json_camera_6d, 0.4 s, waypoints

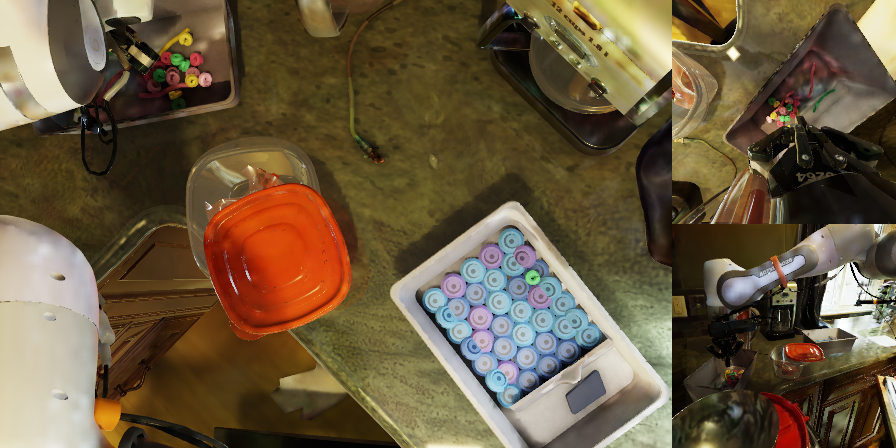R -238 -209 980, 14 6 99, -77 -63 15, 4. Camera 999, -16 -5 -99
{"arm": {"position": [-0.238, -0.209, 0.980], "rotation": [-0.628, 0.778, 0.041, -0.766, -0.626, 0.149], "gripper": 0.004}}

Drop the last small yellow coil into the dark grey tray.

{"arm": {"position": [-0.242, -0.214, 0.997], "rotation": [-0.633, 0.772, 0.052, -0.759, -0.632, 0.156], "gripper": 0.000}}
